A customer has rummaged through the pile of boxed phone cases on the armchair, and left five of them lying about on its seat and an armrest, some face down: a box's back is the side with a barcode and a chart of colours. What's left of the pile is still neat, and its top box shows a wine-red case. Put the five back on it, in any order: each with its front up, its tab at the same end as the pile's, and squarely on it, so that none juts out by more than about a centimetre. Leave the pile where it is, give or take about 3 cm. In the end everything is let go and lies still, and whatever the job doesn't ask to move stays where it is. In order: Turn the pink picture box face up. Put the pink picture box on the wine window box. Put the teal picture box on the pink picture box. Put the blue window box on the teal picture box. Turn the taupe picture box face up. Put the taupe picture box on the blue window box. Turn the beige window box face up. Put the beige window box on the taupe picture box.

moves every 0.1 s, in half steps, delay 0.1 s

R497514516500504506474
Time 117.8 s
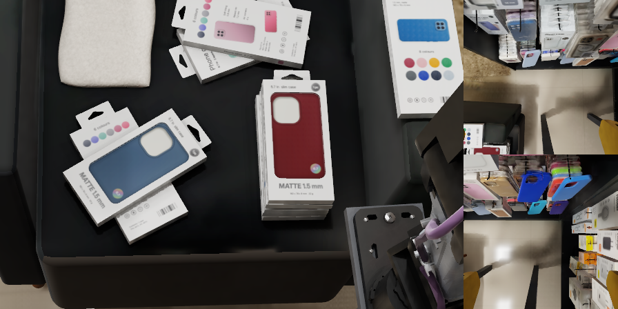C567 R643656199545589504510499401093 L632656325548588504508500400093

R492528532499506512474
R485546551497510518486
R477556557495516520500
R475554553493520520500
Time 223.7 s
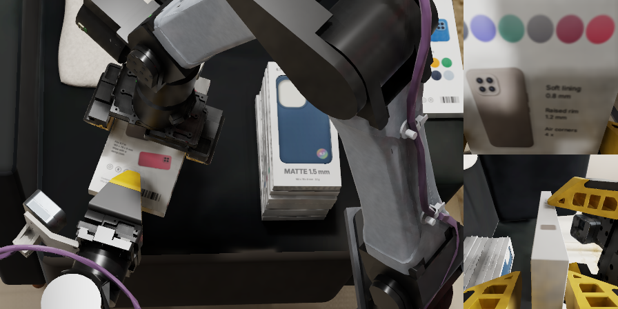C567 R497753348528502596498400502026 L501754360492600502595509471088

R498492502502500502486
R498492502502500502489
R498496502500500500492
R498496502500500500494
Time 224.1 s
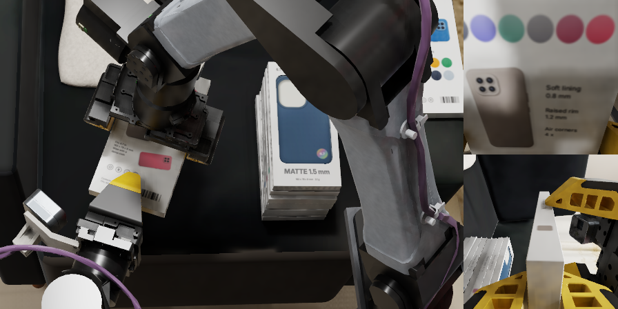C567 R497753348528501596499400501015 L501754360492600502595508471088

R498496502500500500494
R498496502 L498500500500498500514
R498496502 L500500500500498500506
R498496502 L500500500500500500505
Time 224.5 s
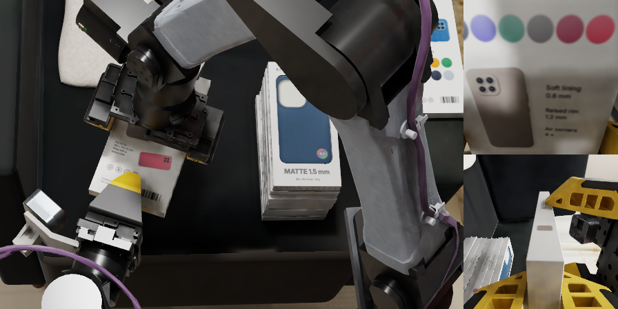C567 R497753348528501596499400501015 L501754360492600502595508471090

R498496502
R498496502
R498496502
R498496502 L500490500
L500480500
L498468500
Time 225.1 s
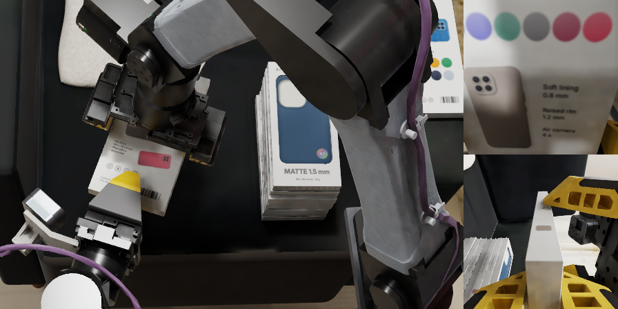C567 R497752348528501596499400501015 L501754360492600502595508471092

L498458500
L498442504500500496500
L498436506498500492500
L493434512500500492500
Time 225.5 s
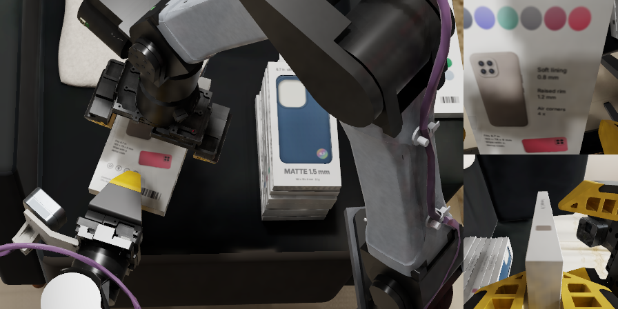C567 R497752348529501596499400502015 L503749359494600500596506471093

L491446514
R498498500505500518490 L497456516502500494500
R498498500510500533490 L499462518502500494500
R500498500512500541490 L497464526
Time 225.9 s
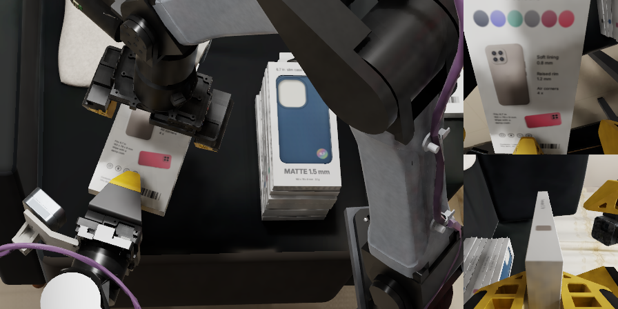C567 R497753348529501596501400501015 L503743360497600498596502471093

R500496500514500543490 L495466528504498496500
R500498500512500541490 L497468526
R500498498512500541490 L496468530
R500498498512500541490 L498470530504500498500
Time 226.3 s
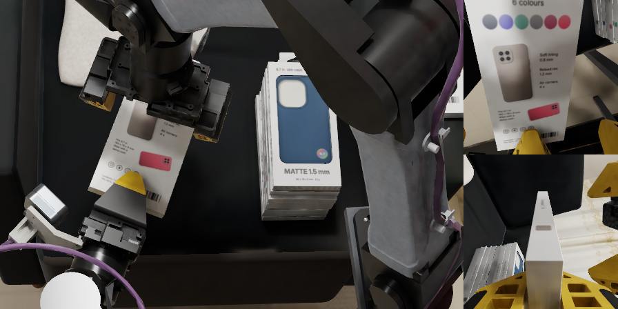C567 R497753348529502596518402496015 L502741361499600498596500472093

R500498500512500537490 L498470530
R500498498521500569490 L497474526
R500498498531500604490 L497480520
R500498498539500634490 L495482518
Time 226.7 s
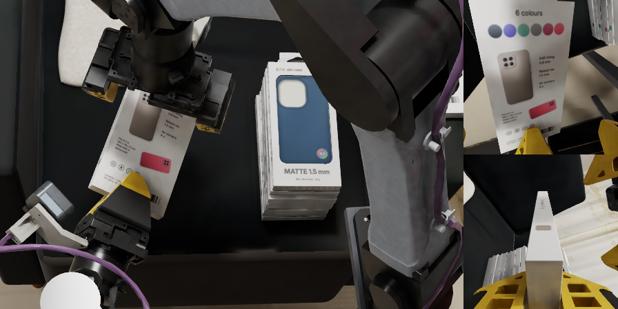C567 R497753348528502596540409490015 L503739362500600497596499472093

R500498498545500648490 L493484520
R500498498546500655490 L491484522506500500500
R500498498546500659490 L491482522506500500500
R500496498548500661490 L493486520506500500500
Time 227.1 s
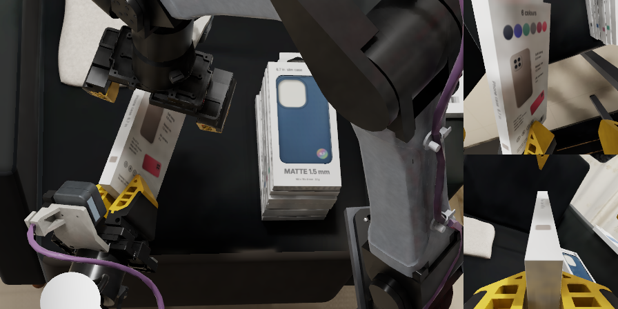C567 R497753348528502596587456476015 L503738363501600497596498472093

R500498498548500661490 L499494510
R502496498548502661490 L502498502
R502496498548502663490
R502496498534500618490
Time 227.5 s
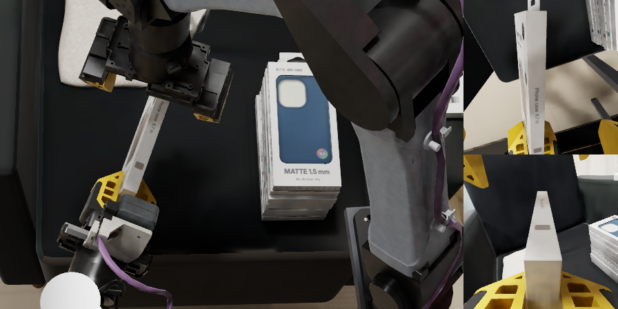C567 R497752348528502596593523473015 L502737364501600499596499472093

R502498498522500575490
R502498498512500539490
R502498498507502520490
R502496498503500510490
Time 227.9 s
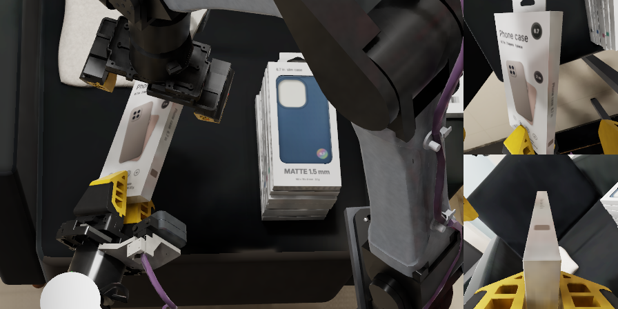C567 R497752348527502596571567479015 L503737364501600499596499472093

R502496498502500506490
hold
hold
hold
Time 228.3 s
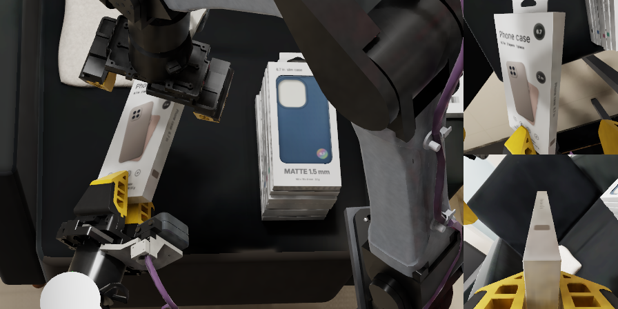C567 R497752348527502596569570479015 L502737364501600499596499472093

hold
hold
hold
hold
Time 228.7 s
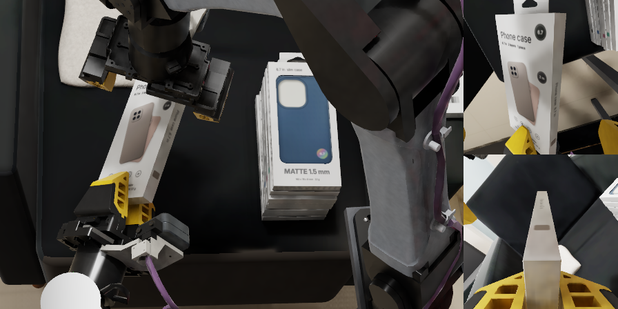C567 R497752348527502596569569479015 L502737364501600499596499472093

hold
hold
hold
hold
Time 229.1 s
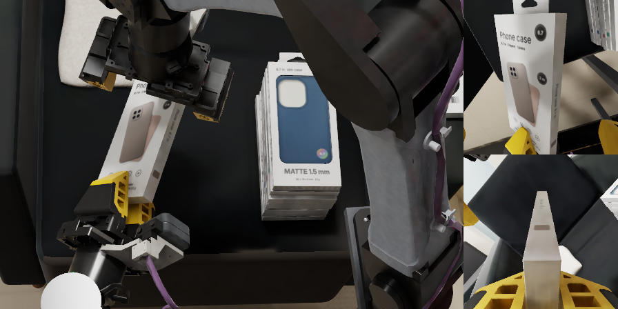C567 R497752348527502596568570479015 L502737364501600499596499472093

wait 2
L496514492
L493528484
L491552480498500502500
L491570476
L497574474
L501578476494502498500
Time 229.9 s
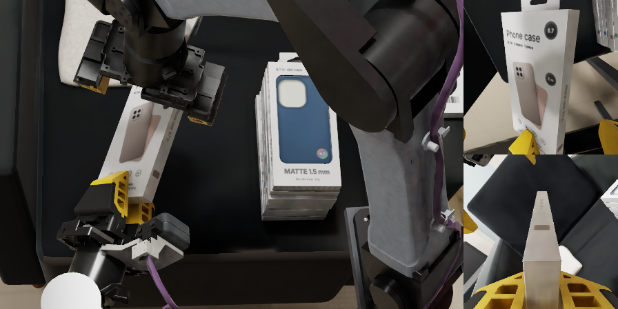C567 R497752348527502596568570479015 L501739364499600501596501473093

L501574480494502498500
L501570484494502498500
L503568482494502498500
L505560480494502498500
